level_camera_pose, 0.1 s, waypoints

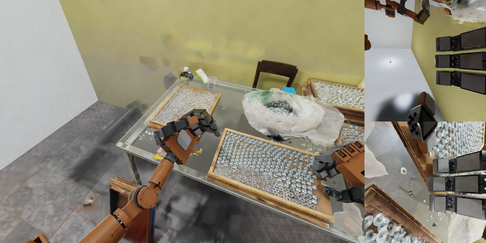R 526 601 336, -5 100 9, -42 6 -90, 16, tips -136 -55 128, -124 -85 120, -94 -106 117, -70 -129 104. L 66 393 442, 56 -70 -44, 82 39 42, 35, tips -133 63 126, -131 104 125, -107 130 124, -81 152 113. Base. Camera 649, 0 67 74, 100 0 0
R632650334495600509458506410016t500500500i500500500m500500500r500500500 L516598360556430456582539542035t500500500i500500500m500500500r500500500 B500500500

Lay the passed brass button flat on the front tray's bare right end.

R632651334495600508458505410015t502501501i501500501 L517598360557430456582540542033t500501499i499501500r501499500
